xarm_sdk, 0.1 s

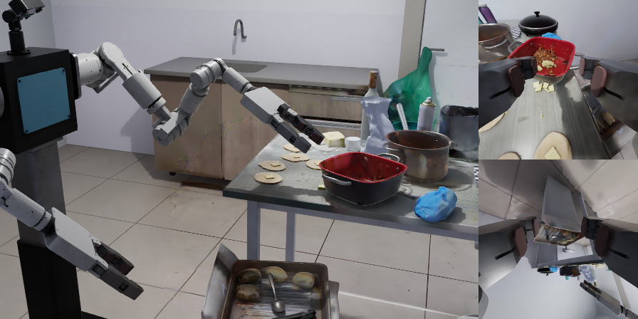R 555 -258 -63, 44 51 -74, -70 71 8, 101. L 867 392 170, 85 -12 -50, -14 -99 -1, 102. Base. Head 20 57. Camera 1309 -1276 734, -37 86 -34, 92 39 0
right.set_servo_cartesian([554.9, -258.5, -63.4, 174.2, 42.1, -139.5])
right.set_gripper_position(850)
left.set_servo_cartesian([866.7, 392.1, 169.7, -179.2, -59.7, -8.8])
left.set_gripper_position(848)
base.move(0.0, 0.0, 0.0)
head.move(20.1, 57.2)

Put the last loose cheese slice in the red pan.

finish()
